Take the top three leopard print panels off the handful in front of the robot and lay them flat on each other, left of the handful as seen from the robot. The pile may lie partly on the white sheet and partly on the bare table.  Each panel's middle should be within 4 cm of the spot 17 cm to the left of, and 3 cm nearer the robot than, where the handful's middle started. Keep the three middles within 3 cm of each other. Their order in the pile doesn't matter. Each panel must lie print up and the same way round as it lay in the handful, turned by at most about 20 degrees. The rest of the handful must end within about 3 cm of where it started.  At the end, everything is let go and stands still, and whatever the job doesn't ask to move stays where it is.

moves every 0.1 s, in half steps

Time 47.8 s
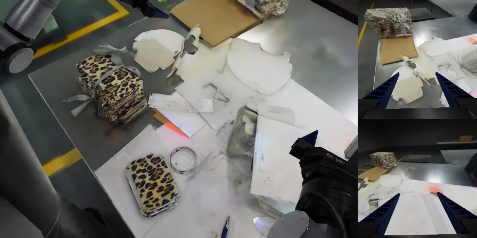C558 R589616311555527579582502442104e498600215 L491617431575558531539498408104e397600368

R487502501486500509500
R473504500474500518500
R452494502461498526488
R434502499447498535488
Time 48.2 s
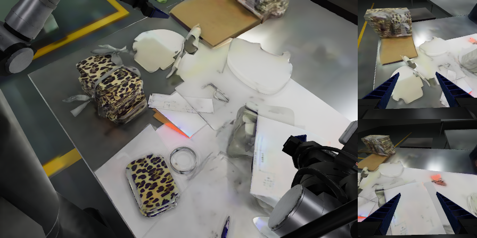C558 R581619310547556568581504441096e505597219 L491617431575558531539498408104e397600368

R430500501449510532485
R431504499456522530491
R428512497465536531487
R435510494469550529491
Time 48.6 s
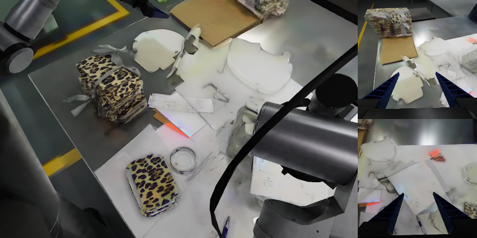C558 R568621308542581541568502426081e517592231 L491617431575558531539498408104e397600368

R432516495475552531487e553452563
R435516494479552532491e579404521
R441522479479552532487
R439524478484554533491
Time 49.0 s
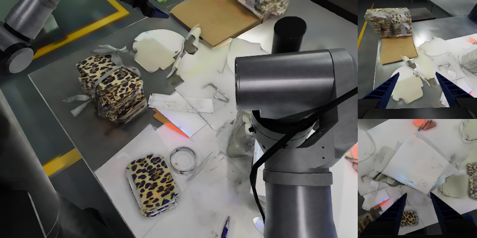C558 R551626306527596510527503404063e529578240 L491617431575558531539498408104e397600368

R434530479488554533487
R437530478492554531490
R432534478499558529486
R429538475501560526491
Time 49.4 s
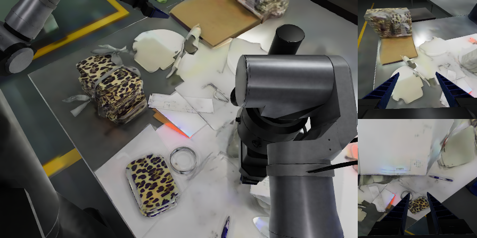C558 R537632301506600500483501402047e530576240 L491617431575558531539498408104e397600368

R426542476503558517489e488516459
R428542477502558507492e488510452
R425548470499558502495
R424550472499558502500
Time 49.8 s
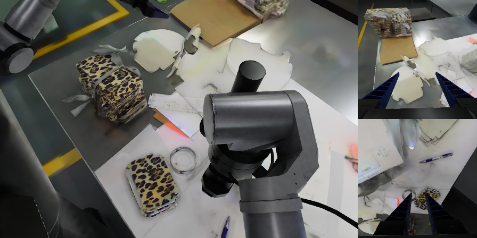C558 R523641297501600500440501420037e526581231 L491617431575558531539498408104e397600368

R425552474500558503500
R427554474500558503500e475518459
R427558471500556503500e480510460
R432560468498552499500
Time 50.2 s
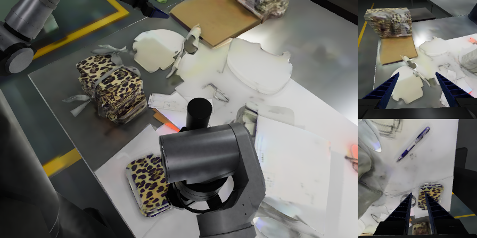C558 R509653292501600500411501454037e519587224 L491617431575558531539498408104e397600368

R430564466499528502500
R432566470499504504500
R451554476e481508481
R463540480e491502488
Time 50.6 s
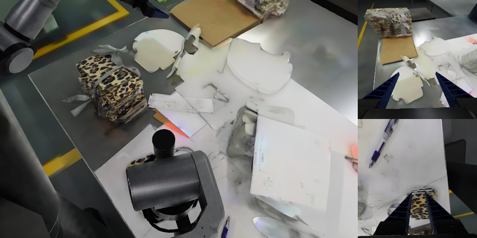C558 R498664287500600500408500461037e513591219 L491617431575558531539498408104e397600368

R487520488
R493508492
hold
hold
R499508502
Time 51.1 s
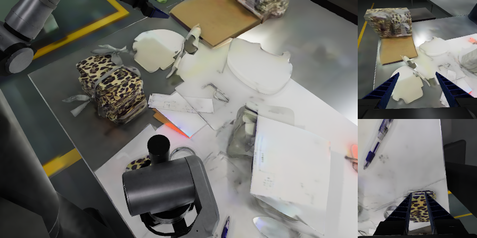C558 R496666286500600500408500461037e512592219 L491617431575558531539498408104e397600368

R499512504
R498508506
R500508507
R500510507
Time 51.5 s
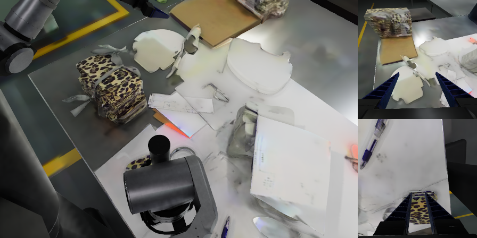C558 R496668287500600500408500461037e512592219 L491617431575558531539498408104e397600368

R499506504
R500506507e510496507
R500510510e509496512
R502508504
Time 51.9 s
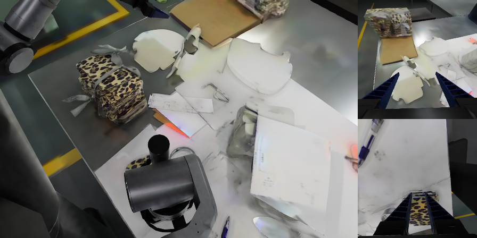C558 R496670288500600500408500461037e513592221 L491617431575558531539498408104e397600368

R499508504
R498510509
R500506507
R499504504
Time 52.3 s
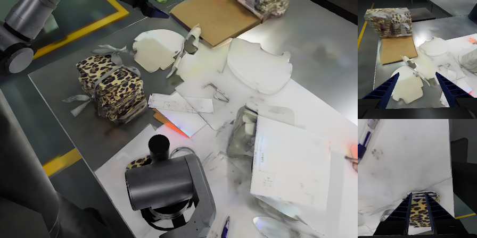C558 R496671289500600500408499461037e512593222 L491617431575558531539498408104e397600368

R498506506
R498506506
R499504504
R499504504
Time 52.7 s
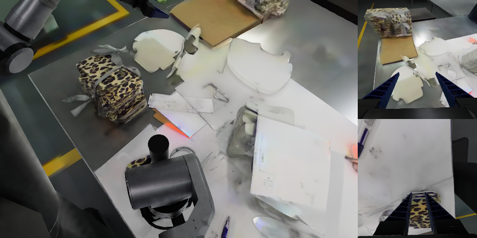C558 R496672289500600500408499461037e512594222 L491617431575558531539498408104e397600368

R498504506
R500500500
R500500500
hold
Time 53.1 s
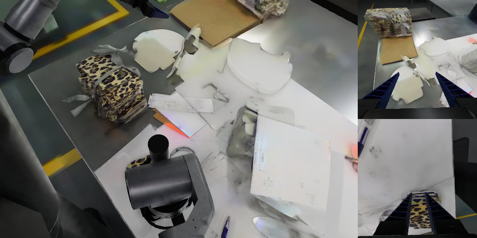C558 R496673289500600500408500461037e512594223 L491617431575558531539498408104e397600368

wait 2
R498500506500496500500
R499500512500492500500
R501500518500486500507
R504500525500480500507
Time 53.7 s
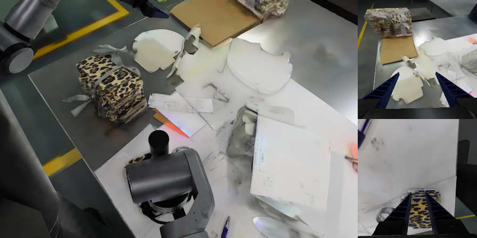C558 R496673292500600500412500453041e513594226 L491617431575558531539498408104e397600368

R502500534500476500509
R500500540500472500505
R496500539500472500500
R494500538501472498500
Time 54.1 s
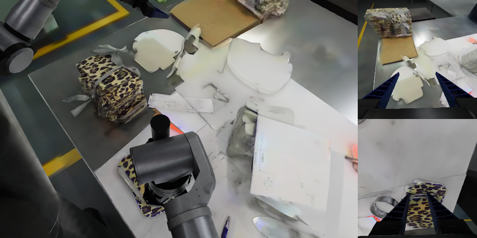C558 R495673300500600500423500436047e515594235 L491617431575558531539498408104e397600368

R492500538500472500500
R489500539500472500500
R487500538500472500500
R483500537498472499500
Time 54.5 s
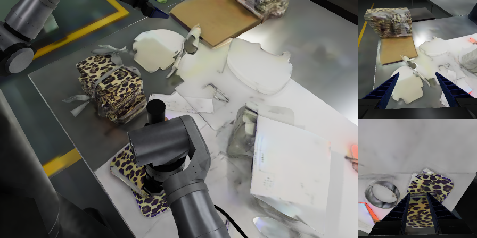C558 R492673308499600500438500421047e516594244 L491617431575558531539498408104e397600368

R481500536498476499500
R476500532500476500500
R473500527500482500500
R465500527500486500500
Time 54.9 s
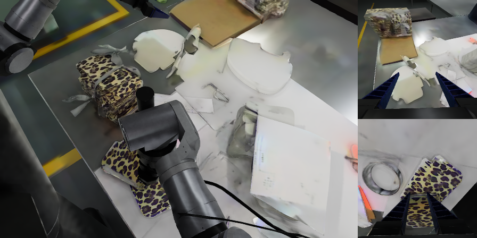C558 R487673315499600500451500413047e514595252 L491617431575558531539498408104e397600368

R461500519498496499500
R461500513498504499500
R459500505500512500500
R460500500500520500500
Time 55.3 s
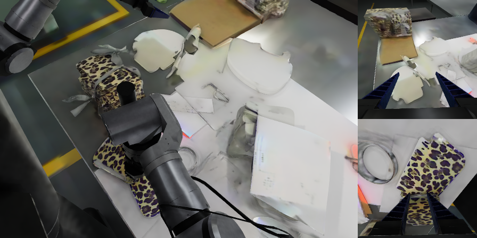C558 R480673318500600500447500415047e510597257 L491617431575558531539498408104e397600368

R455500497500524500500
R455500497500526500500
R474500495499514502500e497500508
R478500499499514502500e502496511
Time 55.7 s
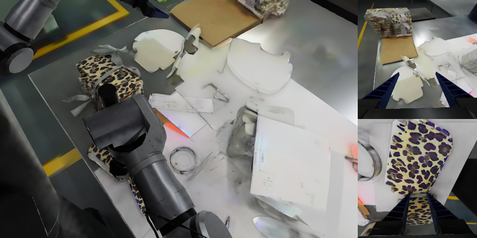C558 R471673317499600500433500426047e506600258 L491617431575558531539498408104e397600368

R480500503500518497500
R474500501500516500500
R484502498499508502500
R490500500500508500500e506494509
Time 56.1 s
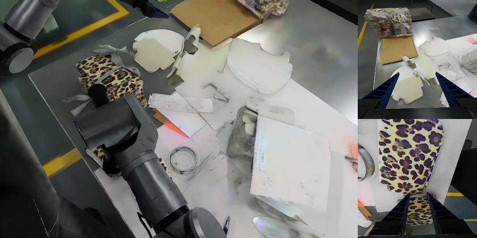C558 R468673318499600500426500433047e504600259 L491617431575558531539498408104e397600368

R487500501500510500500e508492513
R487500501500508500500
R487500501500508500500
R489500502498508499500
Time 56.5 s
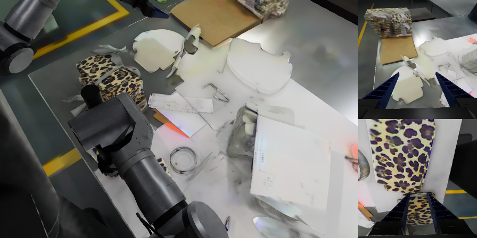C558 R465673318500600500421500438047e504600261 L491617431575558531539498408104e397600368

R487500501498508499500e502494514
R493500500e507492510
hold
hold
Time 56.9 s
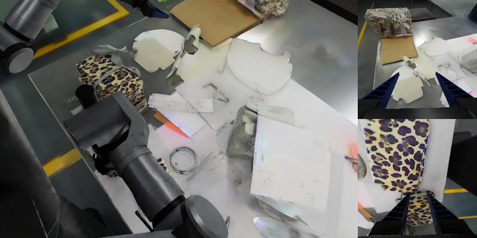C558 R464673318500600500420500440047e505599262 L491617431575558531539498408104e397600368

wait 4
R502486497
R506472495
R520456490502500501521
R531446485502502501521e545470493
